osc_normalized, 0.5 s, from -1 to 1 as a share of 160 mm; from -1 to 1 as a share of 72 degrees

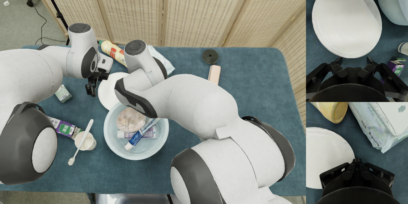R 621 74 20, 2 -5 -100, 18 -98 5, 1. L 600 291 39, -18 5 -98, -98 5 18, 85. Camera 234 -8 851, 37 4 -93, 11 -99 0

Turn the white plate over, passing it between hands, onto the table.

[0.000, 0.000, 0.000, -0.002, 0.000, 0.000, 1.00, 0.012, -0.081, 0.087, -0.022, 0.110, 0.333, -1.00]
